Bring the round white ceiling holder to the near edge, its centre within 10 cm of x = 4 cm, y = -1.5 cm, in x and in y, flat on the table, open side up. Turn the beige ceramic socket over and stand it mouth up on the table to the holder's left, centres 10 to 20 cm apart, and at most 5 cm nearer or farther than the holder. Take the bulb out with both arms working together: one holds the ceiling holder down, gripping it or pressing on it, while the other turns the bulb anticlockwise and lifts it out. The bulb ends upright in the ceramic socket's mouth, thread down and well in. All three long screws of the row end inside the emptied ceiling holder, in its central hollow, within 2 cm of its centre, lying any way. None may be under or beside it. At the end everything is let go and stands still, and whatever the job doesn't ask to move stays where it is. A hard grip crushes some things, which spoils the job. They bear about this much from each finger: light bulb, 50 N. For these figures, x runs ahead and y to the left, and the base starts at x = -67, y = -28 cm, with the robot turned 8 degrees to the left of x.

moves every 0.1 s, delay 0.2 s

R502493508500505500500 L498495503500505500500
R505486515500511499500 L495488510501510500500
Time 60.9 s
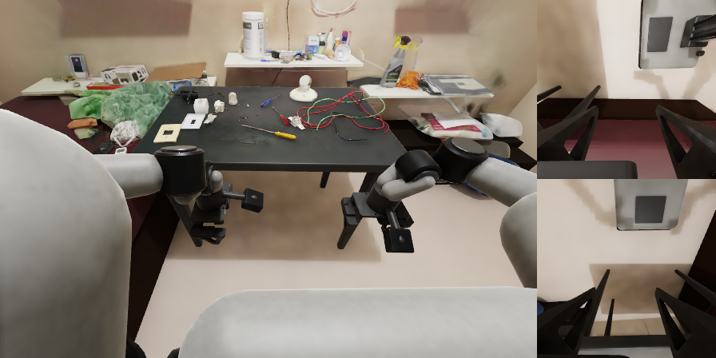C545 R558614321497600497400497501089e620556264 L470613323501600501498501400090e414526269

R508476525501518498500e503473509 L489481515501517501500
R511471531501522498500e502468511 L482477519501520502500
R513466536502524498500 L481472523502522502500e503473488
R512465538501525498500 L481471523502523502500e504476491
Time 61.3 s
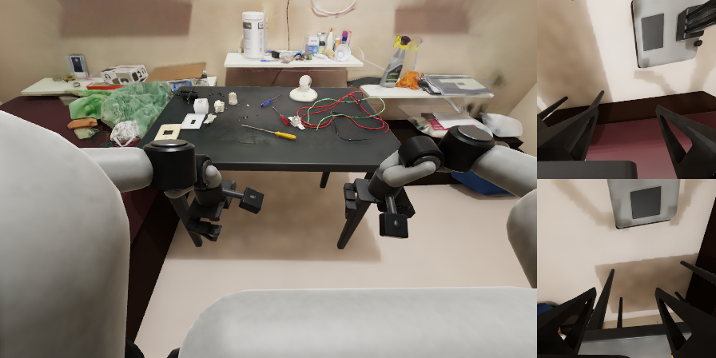C545 R559608327498600497402498518089e620551266 L470610324504600499479499402090e414523267

R511468534500524498500 L483470522502524502500
R507469533501522499500e495481514 L485470522501524502500
R505476525501517499500e495477512 L483474520501522502500
R506477523502514499500 L485475520502520502500
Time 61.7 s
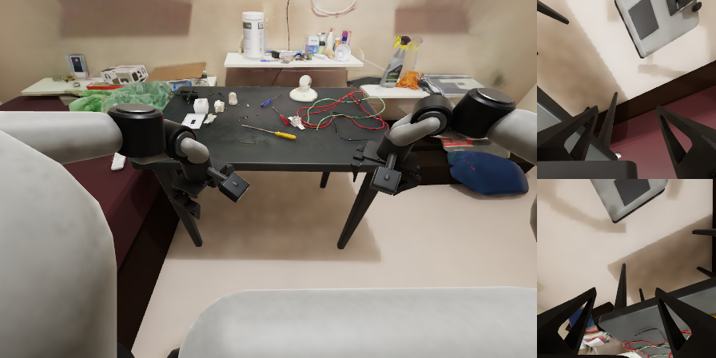C545 R564595341500600499414501551089e619545270 L464600331503600498446500416090e415516263

R503486515502508500500 L489480515501516502500
R499497504 L490484514501513501500
R499502499e499488501 L497489509501507501500
R499502499e499488500 L499494505
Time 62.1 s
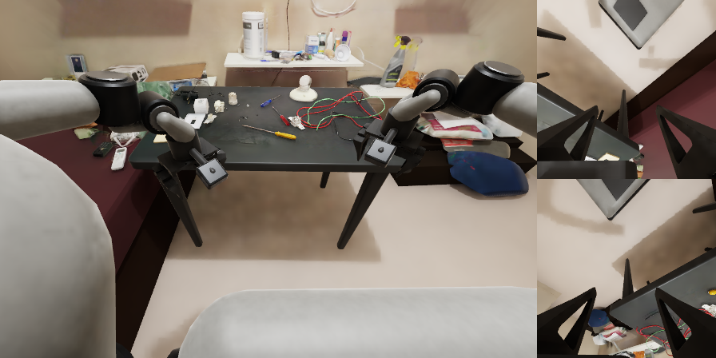C545 R566587349501600501423500563089e618539273 L458593337501600498426499432090e415514264

R501498502 L501497503
R502496504 L501496503
R500503499 L501497503
R500503499 L501497503
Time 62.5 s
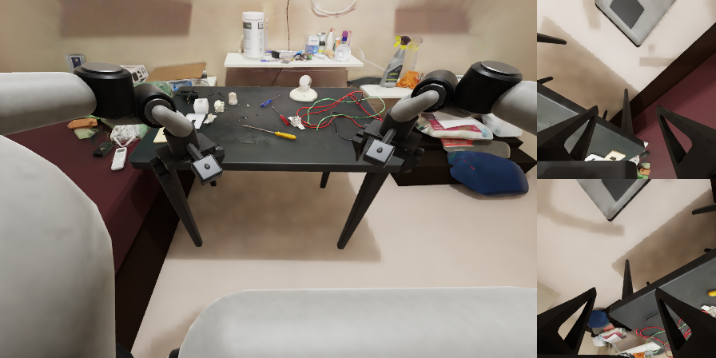C545 R565587349501600501423500563089e618537273 L458591338501600498423499436090e415514265

R500502499 L500497502
L500498502
hold
hold
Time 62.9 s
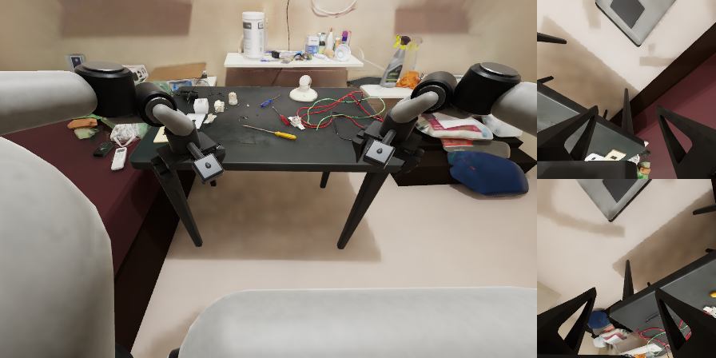C545 R565588349501600500423501564089e618537273 L458591338501600498423499436090e415514265

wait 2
B505501500
B510502500
B515503501
B518504501
B519505502
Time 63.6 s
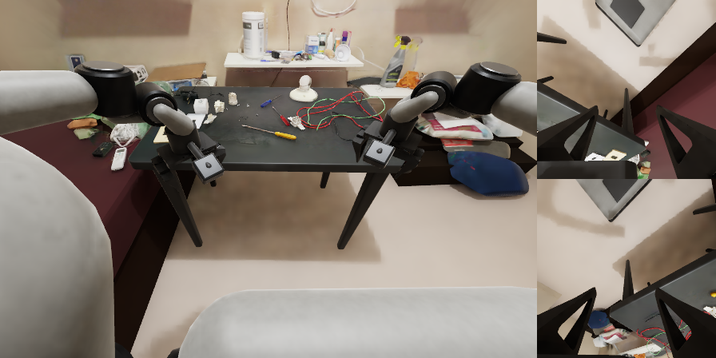C545 R565588349501600500423501564089e618537274 L458591339500600498423499436090e415514266

B519505502
B519505501
B519505502
B519505502
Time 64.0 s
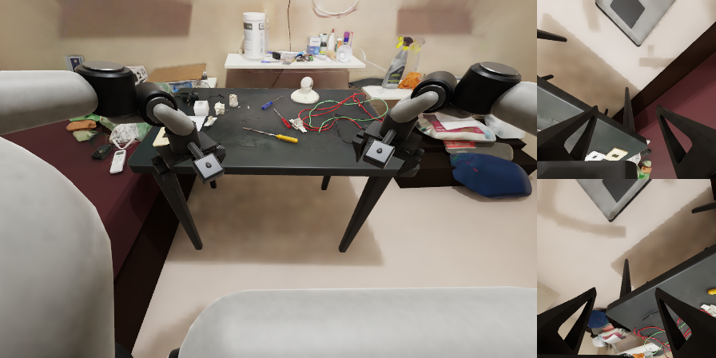C545 R566589348501600500422501563089e619538273 L459592337500600498424499436090e417516263

B519505502
B520504502
B520504502
B520504502
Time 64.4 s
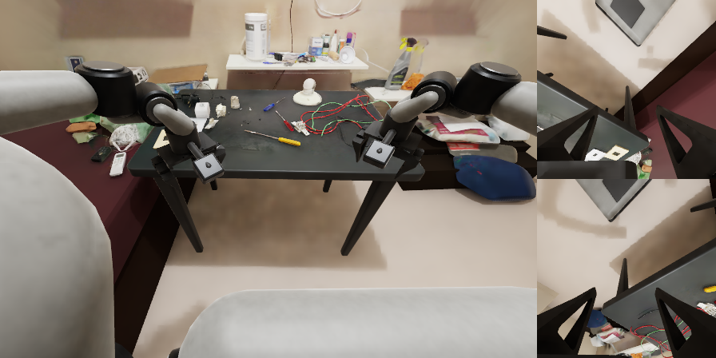C546 R567591346501600500423501563089e619540271 L460594336500600498423499436090e417518262

B519505502
B519505502
B519505502
B519505502
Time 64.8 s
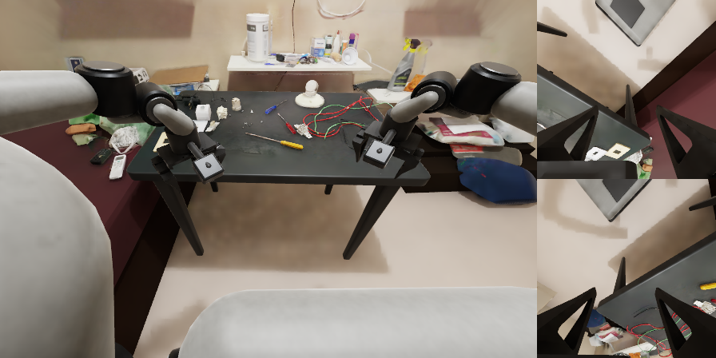C546 R565588347501600500423501563089e617536272 L458590337500600498423499436090e415514263

B519505501
B519504501
B519504502
B520504502
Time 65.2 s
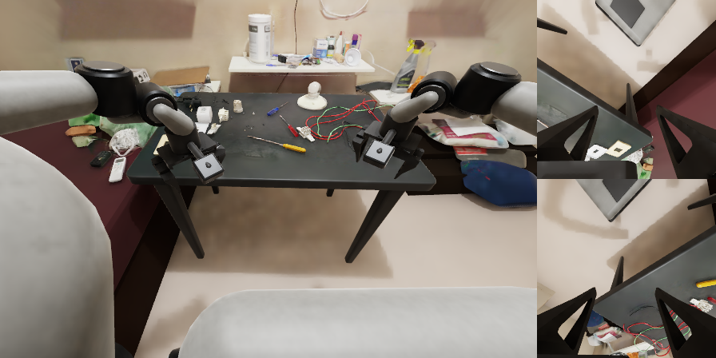C545 R564590346501600500423501564089e616538271 L457592337500600498423499436090e414516263

B520505502
B520505502
B519505502
B519505502
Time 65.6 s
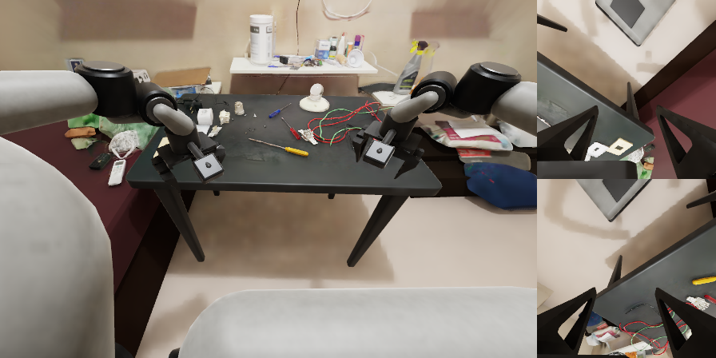C546 R566589348501600500423501564089e618538273 L459592338500600498423499436090e416516264

B519505502
B519505502
B519504502
B519504502
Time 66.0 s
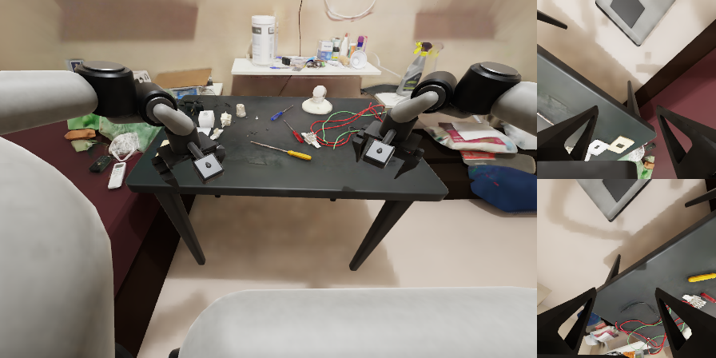C546 R566593343501600500423501564089e618541267 L459595334500600498423499437090e416519261

B519504502
B520505502
B520505502
B520505502
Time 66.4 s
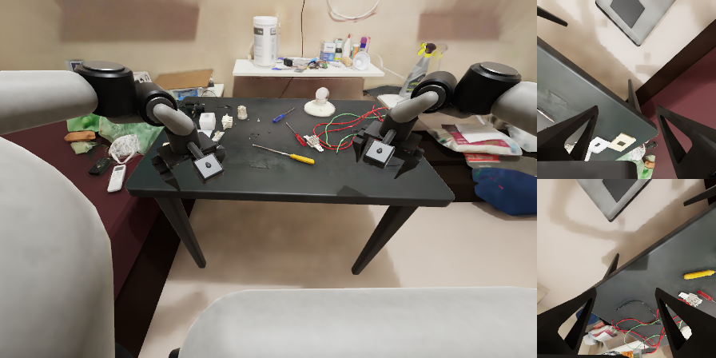C545 R564590350501600500423501563089e617538275 L457592339500600498423499436090e415516265

B519505501
B519505501
B519504502
B519504502
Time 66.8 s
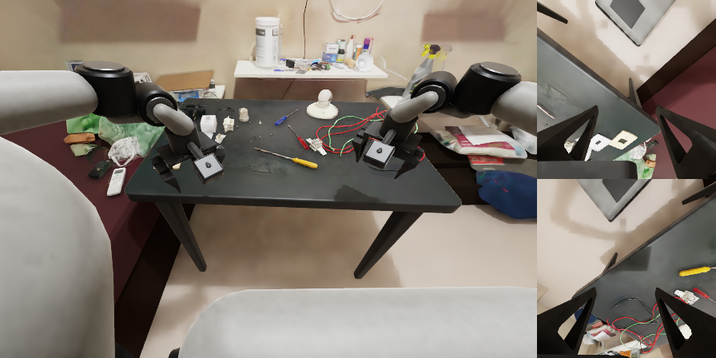C545 R566587348501600500423501564089e618536273 L459590339500600498423499436090e415514265

B519504502
B519505502
B519505502
B520505502
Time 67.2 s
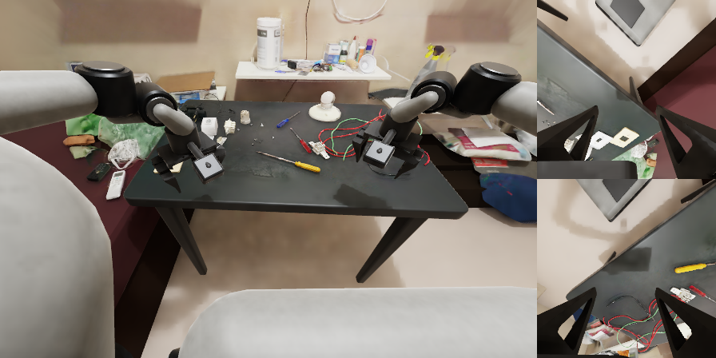C545 R567584344501600500423501564089e619533269 L460587334500600498423499436090e417510261

B520505502
B520504502
B519504502
B519504502
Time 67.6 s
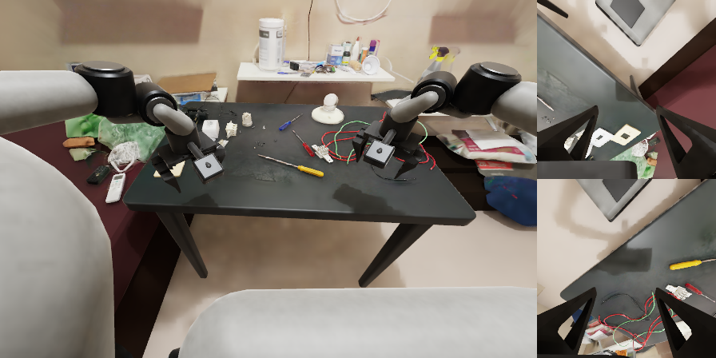C546 R564589348501600500421501562089e618537275 L457591336500600498425499434090e416515261

B519505502
B519505502
B519505502
B520505501
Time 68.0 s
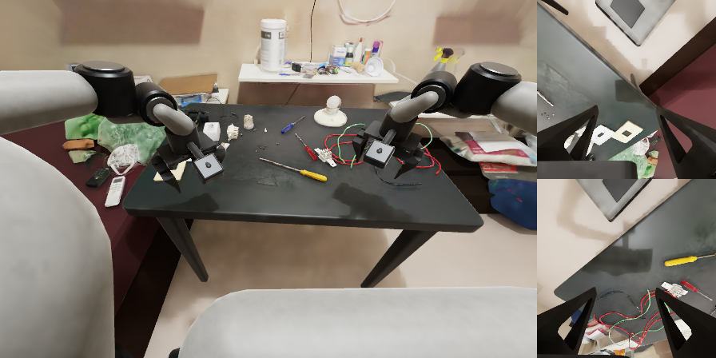C545 R568588348501600500422501563089e621537273 L461591337500600498424499435090e419514263

B519505501
B520505502
B519504502
B519504502
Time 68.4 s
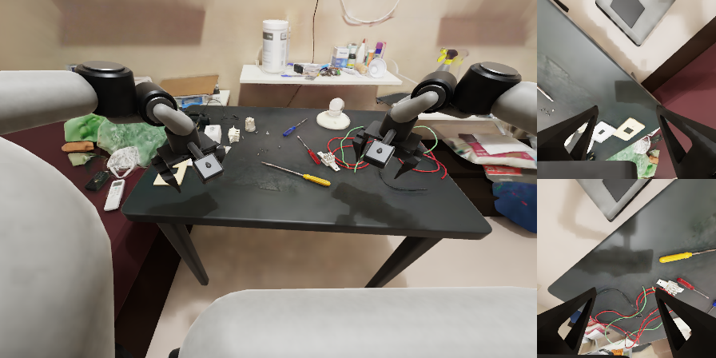C546 R564593345501600500422501563089e617541271 L457595334500600498424499435090e415519259

B519504502
B519505502
B520505502
B520505502
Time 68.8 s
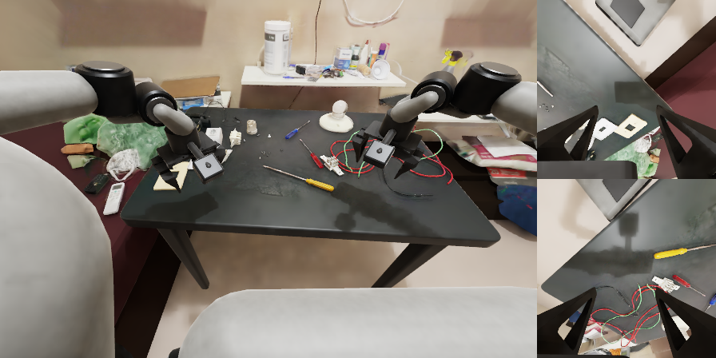C545 R564587349501600500422501563089e617536275 L457590338500600498424499435090e415513264

B520505502
B520504502
B519504502
B519504502
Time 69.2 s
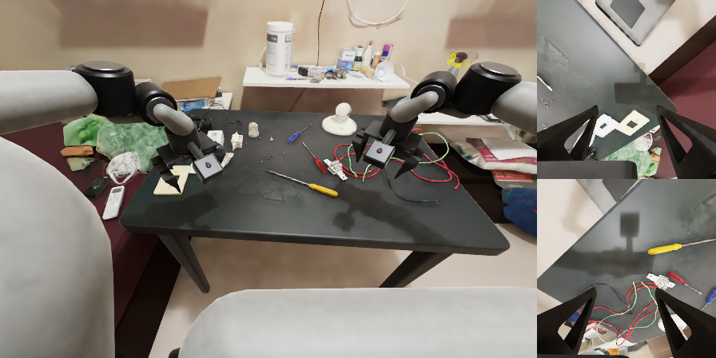C547 R564592347501600500423501564089e616541272 L457595338500600498423499436090e414518264

B519505502
B519505502
B519505502
B519505502
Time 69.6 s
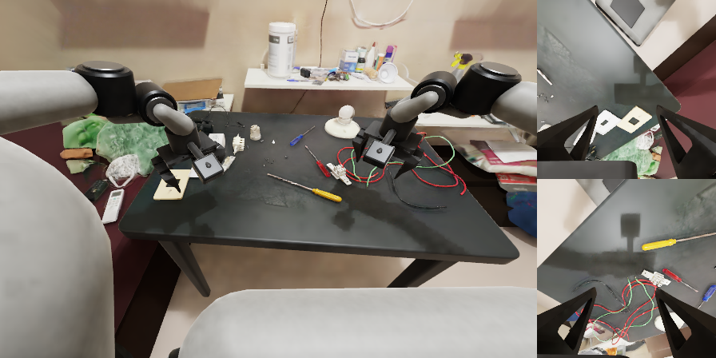C546 R571588345501600500423501564089e624537270 L464591335500600498423499436090e422515262

B519504502
B519504502
B520504501
B520505501
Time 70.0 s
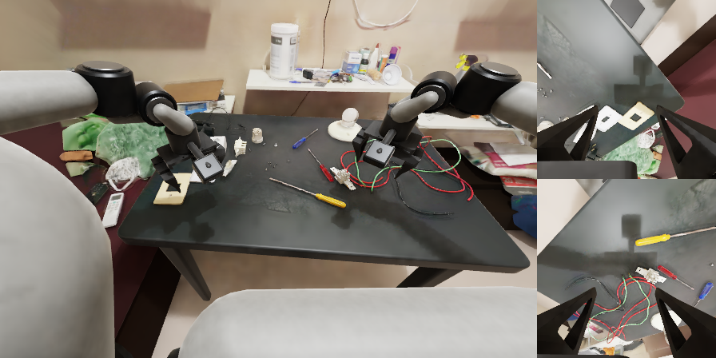C545 R570591347501600500423501563089e622540272 L463594336500600498423499436090e420518263

B520505502
B519505502
B519505502
B519505502
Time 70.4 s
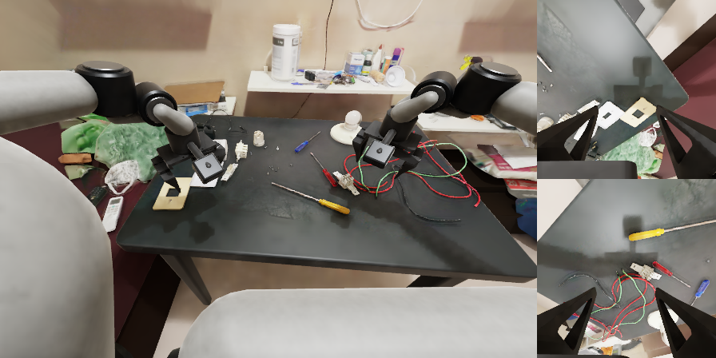C545 R565588347501600500422501563089e619537272 L458591336500600498424499435090e416515261

B519504502
B519504502
B519504502
B519505502
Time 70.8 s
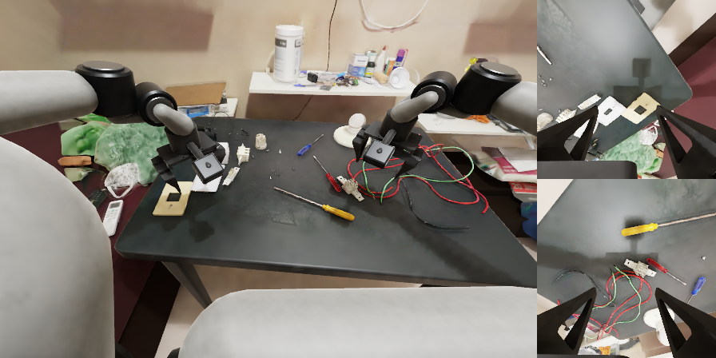C545 R565589349501600500423501564089e618538274 L458592339500600498423499436090e415515265

B520505502
B520505502
B520505502
B520504502
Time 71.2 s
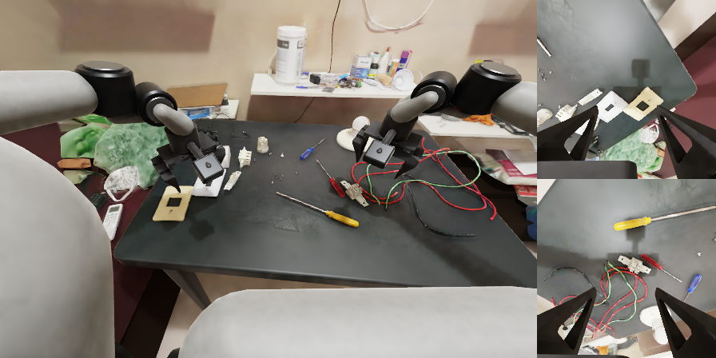C545 R566589347501600500423501563089e619538272 L459592337500600498423499436090e416516263

B519504502
B519504502
B519505501
B519505501
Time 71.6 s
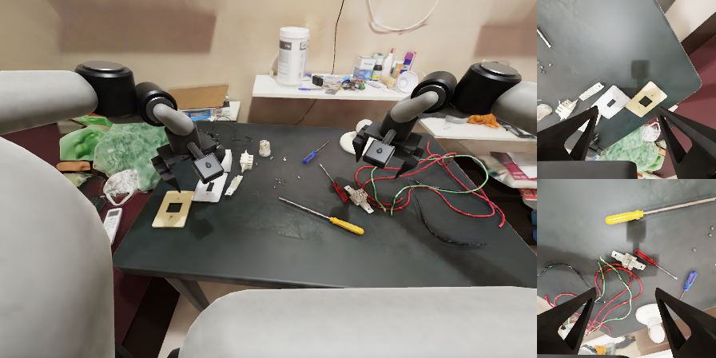C545 R569584349501600500423501564089e621533274 L462587340500600498423499436090e419510266

B519505502
B519505502
B519504502
B519504502
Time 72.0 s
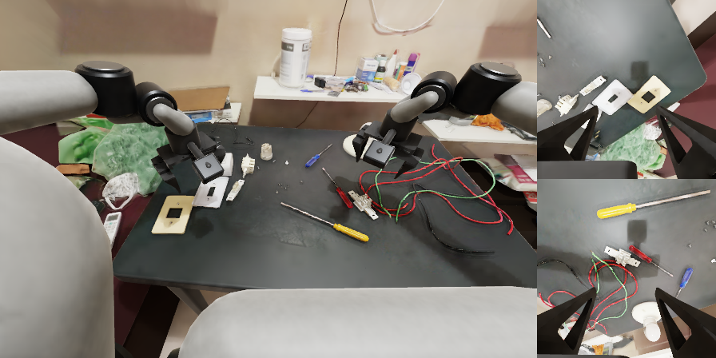C545 R565590350501600500423501563089e618539275 L458593339500600498423499436090e416517265

B520504502
B520505502
B520505502
B520505502
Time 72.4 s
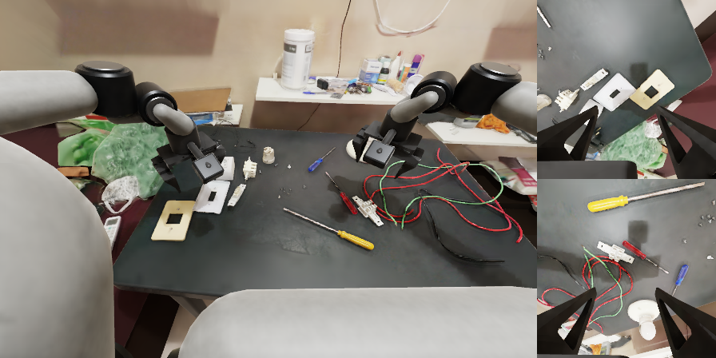C545 R566587347501600500423501564089e618536272 L459590337500600498423499436090e416514264

B519505502
B519504502
B519504502
B519504502
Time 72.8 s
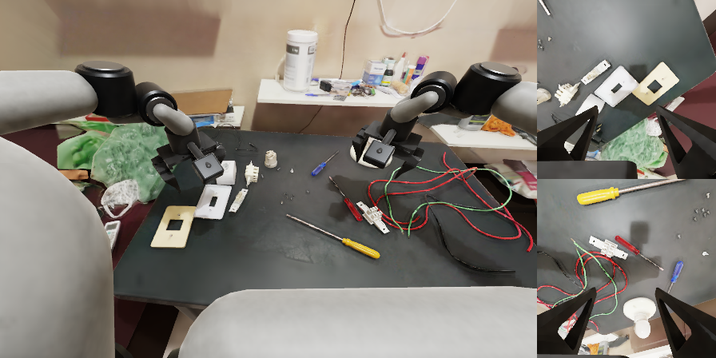C546 R566589348501600500423501563089e619538273 L459592337500600498423499436090e416516264

B519505502
B519505502
B519505502
B520504502
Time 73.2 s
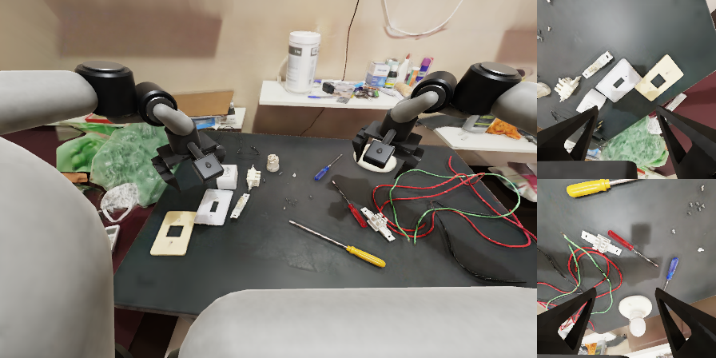C545 R567583348501600500422501563089e620532273 L460586337500600498424499435090e418509263

B520504501
B515503501
B510502501
B505502500
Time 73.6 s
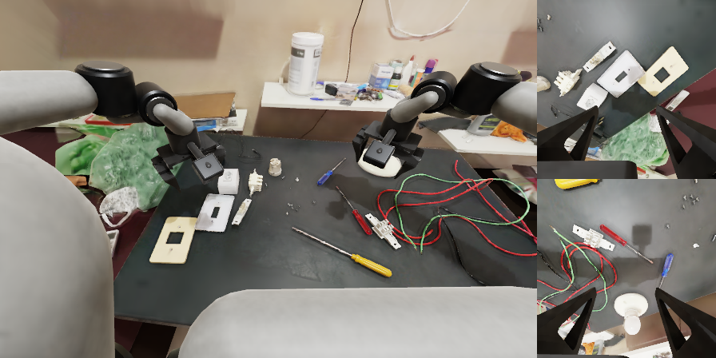C545 R565588349501600500423501563089e618537274 L458591339500600498424499436090e416514265

hold
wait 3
R506500508500503500500
R512500516500506500500
R519499527500510500500
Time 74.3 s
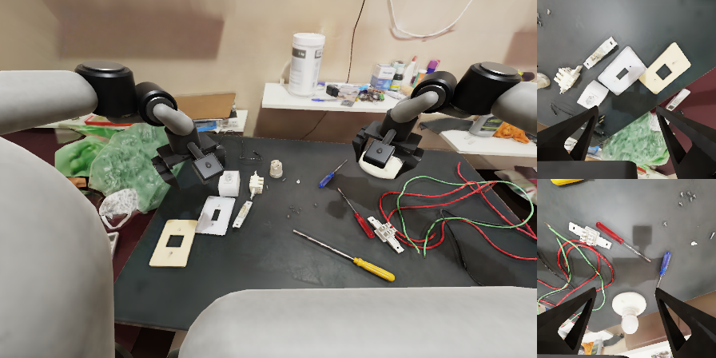C545 R565588348501600500423501564089e617536273 L457590337500600498423499436090e415514264

R521498533500512500500e491496516
R525496540501515500500e488494520
R526493543502516499500
R525494544502516500500
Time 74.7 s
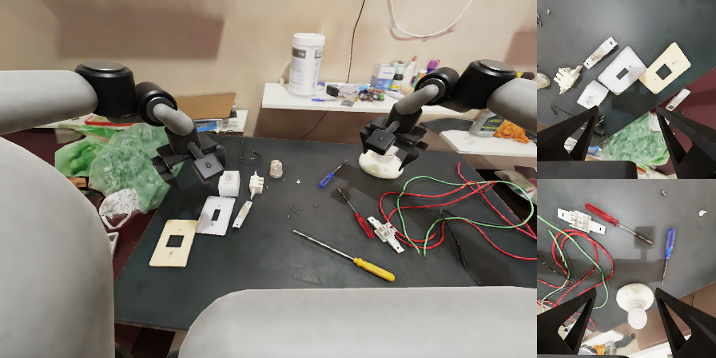C545 R573589358500600498434502575089e614538277 L457590337500600498423499436090e415514264

R524497542500515501500
R522498538500514501495e478495527
R518497535500512500495e476489527
R513493530501509499500
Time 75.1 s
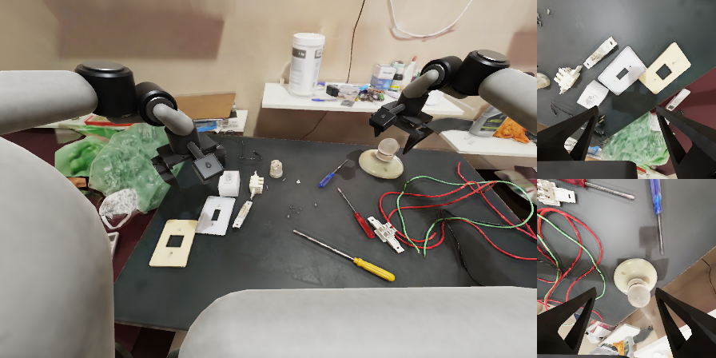C545 R585588375500600499453501588088e608540286 L458590337500600498423499436090e415514264

R508493525501506500500
R502497513
R499499504e495493504
Re499493500
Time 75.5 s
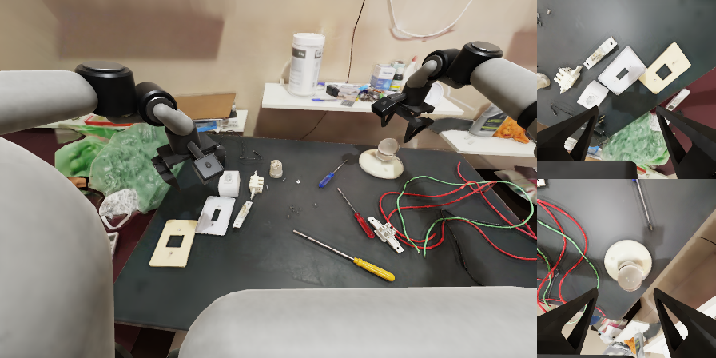C545 R591588386500600500465501594084e601537294 L457590337500600498423499436090e415514264

R499497501
hold
hold
hold
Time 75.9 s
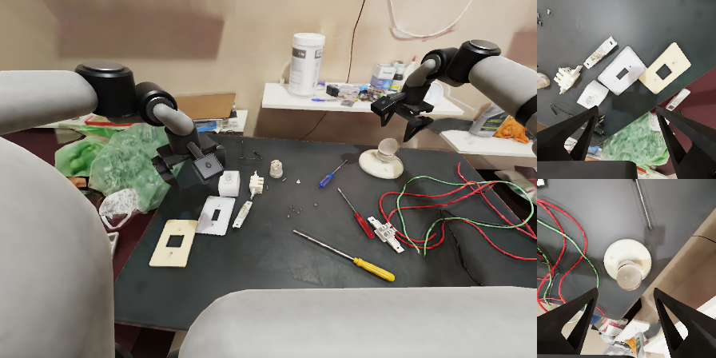C545 R591587386501600499465502594084e599536295 L458590337500600498423499436090e415514264

R503511504
R507523508501501501500
R505531508
R501535504e487503510
R499531502e488500508
R499523501
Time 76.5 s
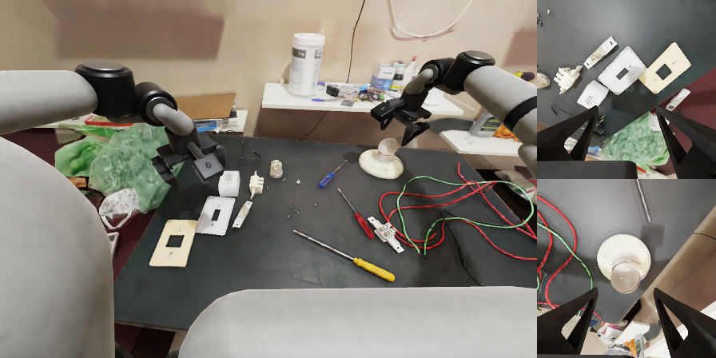C545 R594595389500600501466499594084e597538297 L458590337500600498423499436090e415514264

R498511502
R497509501
R499506499500499500494e496497502
R498504500500499500494e496496502
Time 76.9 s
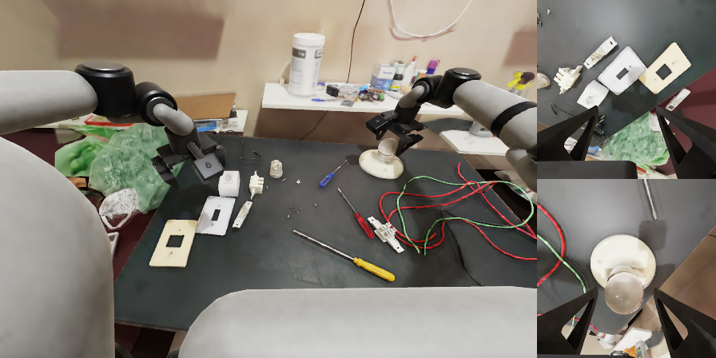C545 R594603389500600500466500594084e594539299 L458590337500600498423499436090e415514264

R500501500499500499487
R498498502500500500487
R499498501500499500487
R500499500500499500487
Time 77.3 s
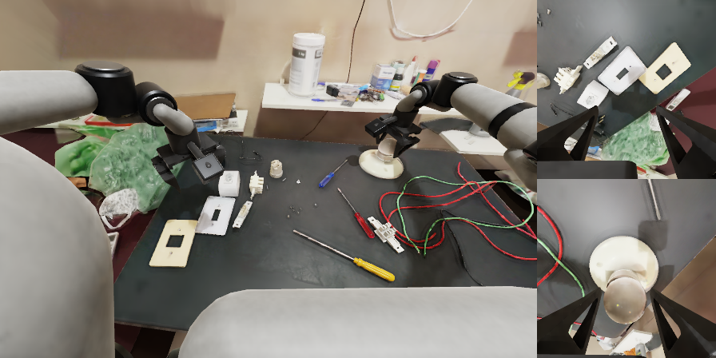C545 R593605389500600500466500594070e593539300 L458590337500600498423499436090e415514264

R500499500500500499487
R500499500500500499487
R501499500500501500487
R501500500500500500494
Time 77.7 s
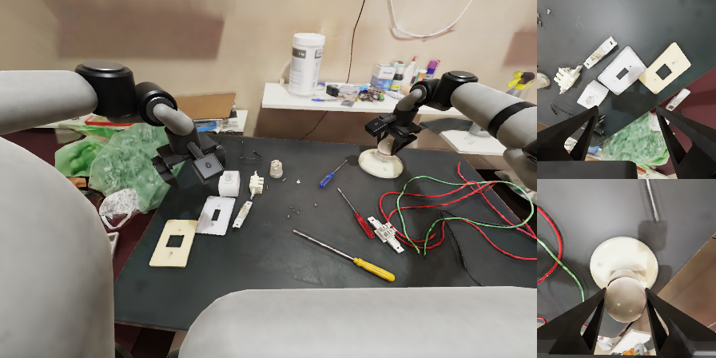C545 R593605389499600500465500594057e593539300 L458590337500600498423499436090e415514264

R500499501500500500494
R500499500500500500494
R499500500500500500504
hold
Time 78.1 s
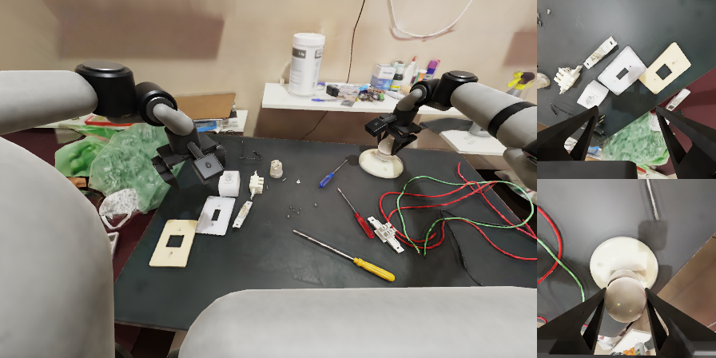C545 R593604389500600500465500594057e593538300 L458590337500600498423499436090e415514264

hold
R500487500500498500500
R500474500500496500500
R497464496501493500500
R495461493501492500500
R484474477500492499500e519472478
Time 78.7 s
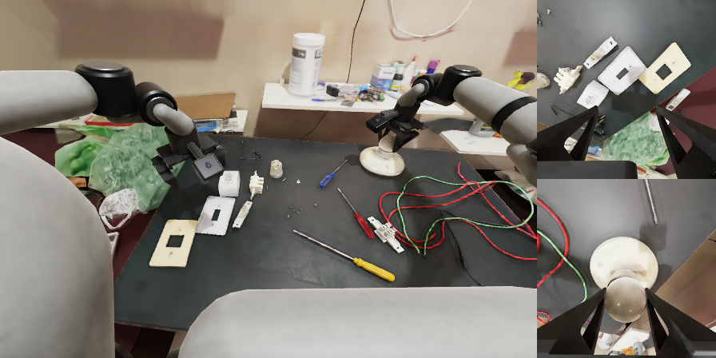C545 R592599389499600499462500593057e594536299 L458590337500600498423499436090e415514264

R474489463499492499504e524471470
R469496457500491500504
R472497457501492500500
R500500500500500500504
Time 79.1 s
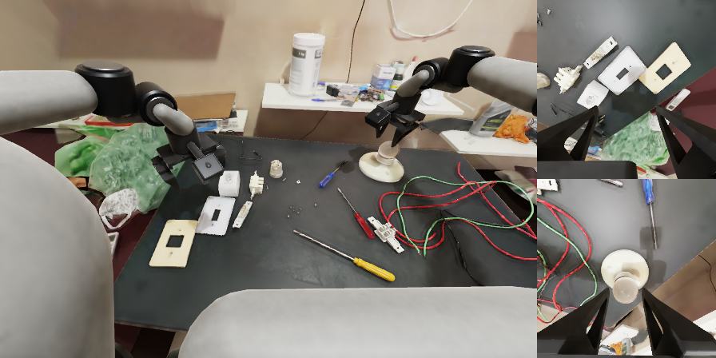C545 R582591378500600499450501586047e600527292 L457590337500600498423499436090e415514264

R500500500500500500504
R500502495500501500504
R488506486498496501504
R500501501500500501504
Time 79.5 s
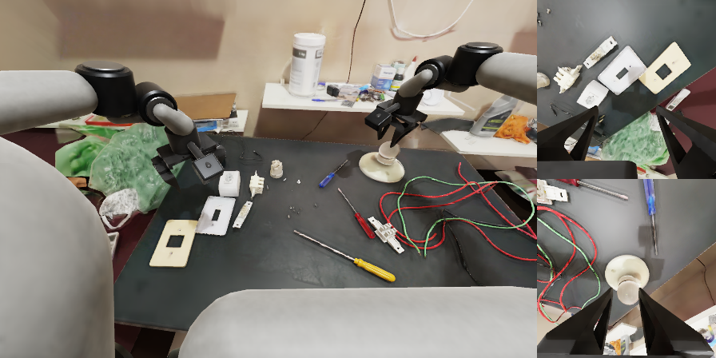C545 R580589374501600500447500585037e603524287 L458590337500600498423499436090e415514264

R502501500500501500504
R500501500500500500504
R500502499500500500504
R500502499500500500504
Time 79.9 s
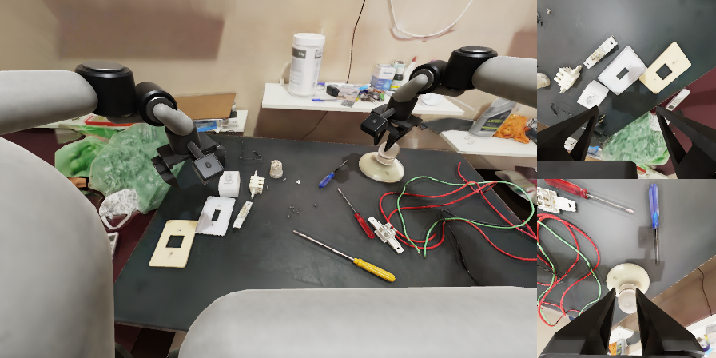C545 R577590372500600500445500584028e604523286 L458590337500600498423499436090e415514264

R500501500500500500504
R501500500500500500504
R500501500500500500490
R500501500500500500489
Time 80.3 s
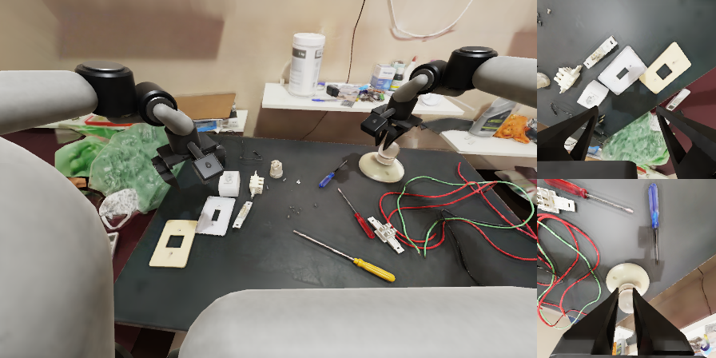C545 R577590372500600500445500584019e604523286 L458590337500600498423499436090e415514264

R500500500500500500492
R500500499500500500495
hold
hold
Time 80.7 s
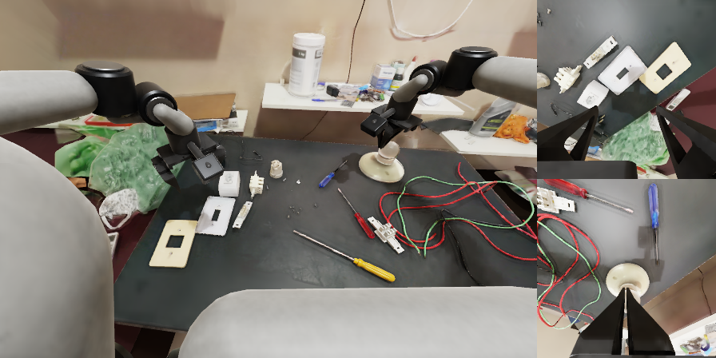C545 R577590372500600500445500584001e604523286 L458590337500600498423499436090e415514264

hold
hold
R502500502500501500509
R505499504500503500509
R506499506500504500520
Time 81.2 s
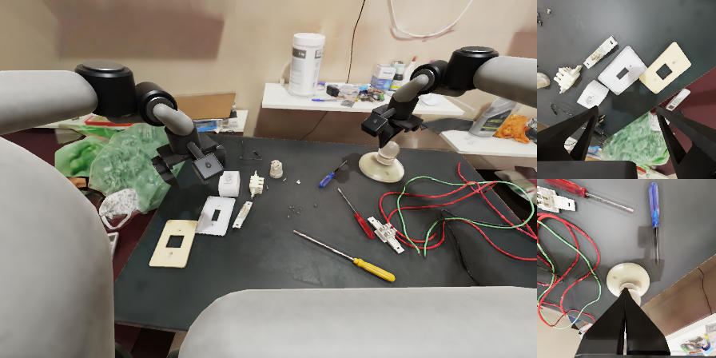C545 R578590372500600500445500584000e604523286 L458590337500600498423499436090e415514264

R510498508500505500514
R509498510500505500523
R509499510499505500516
R510499509499505500524e492497508
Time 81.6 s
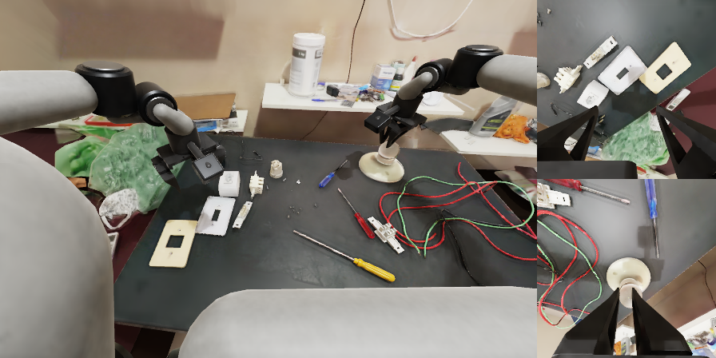C545 R581589375500600501450499587021e604523287 L457590337500600498423499436090e415514264

R509498509499505500517e491496507
R508495510500505500525
R505493512501504501517
R507494511501504500522
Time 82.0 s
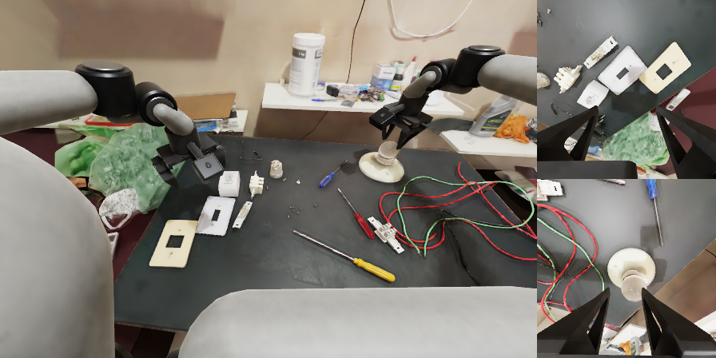C545 R587590378500600499458501591051e602524289 L458590337500600498423499436090e415514264

R509496508500504499514
R505498506499503500514
R503498505499503500508
R500499503e493495504
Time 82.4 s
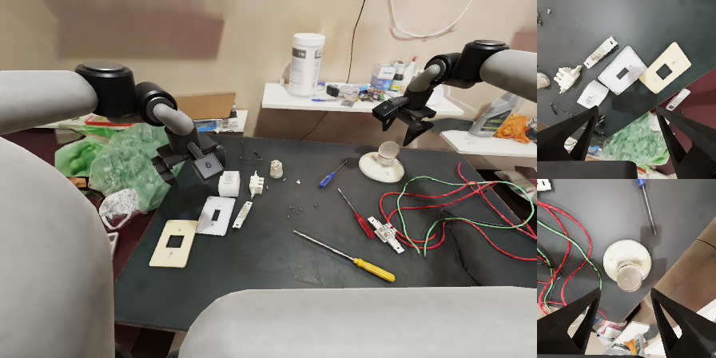C545 R590588382499600501464499593077e600524291 L457590337500600498423499436090e415514264

Re495495503
R497497501
R496496503
R496496502
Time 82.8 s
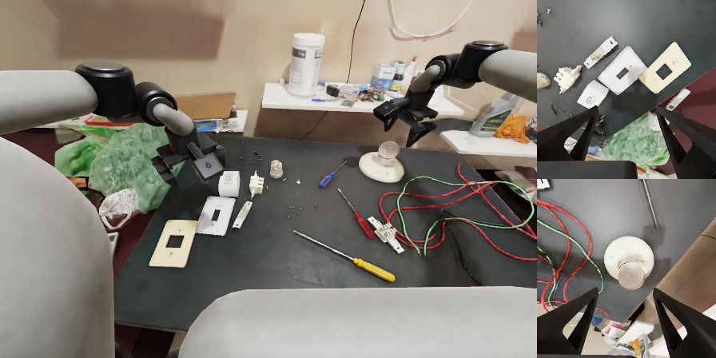C545 R592589382501600498467502594083e598524293 L457590337500600498423499436090e415514264

R496496502
R497497501
R498499501
hold
